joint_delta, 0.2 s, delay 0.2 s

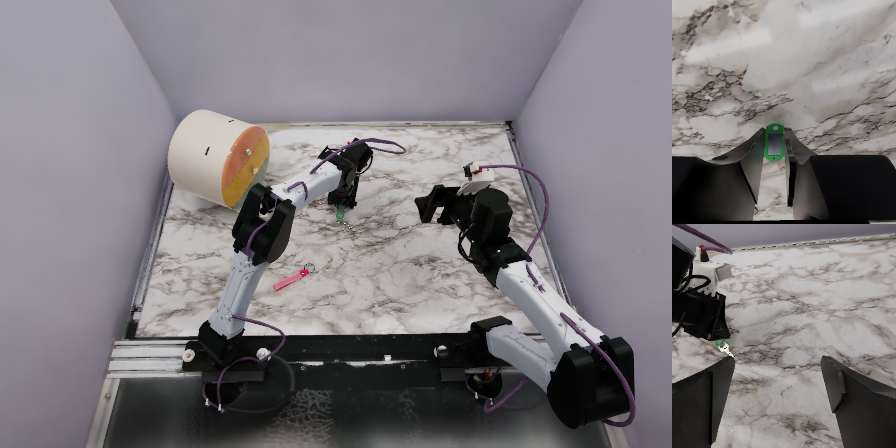R joints 13 55 32 8 -4 13, 325 -208 206, 92 28 -28, 22 -95 -24, 89. L joints -37 134 111 -48 -8 -23, 412 15 43, 36 -7 -93, -22 -98 -1, 21. Camera -173 44 954, 50 -1 -87, -2 -100 0

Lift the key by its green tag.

L511380397624559561495
